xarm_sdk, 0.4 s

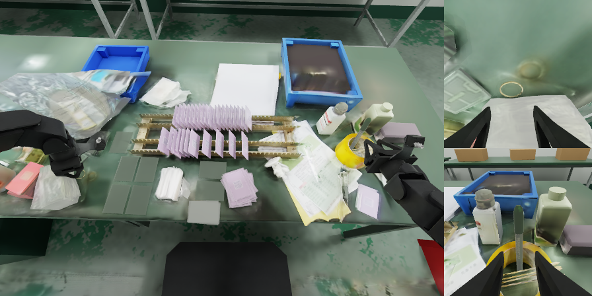R 526 -434 109, 96 -1 -27, -1 -100 0, 36. L 468 492 43, -14 25 -96, -87 -50 -1, 47. Base. Camera 217 24 618, 50 0 -87, 0 -100 0
right.set_servo_cartesian([526.0, -433.6, 108.9, -179.9, -74.2, -0.5])
right.set_gripper_position(302)
left.set_servo_cartesian([467.9, 492.0, 43.3, -179.6, 16.5, -60.1])
left.set_gripper_position(402)
base.move(0.0, 0.0, 0.0)

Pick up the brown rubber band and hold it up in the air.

right.set_servo_cartesian([526.0, -433.6, 108.9, -179.8, -74.2, -0.7])
right.set_gripper_position(304)
left.set_servo_cartesian([466.5, 496.4, 28.6, -179.6, 16.6, -60.1])
left.set_gripper_position(407)
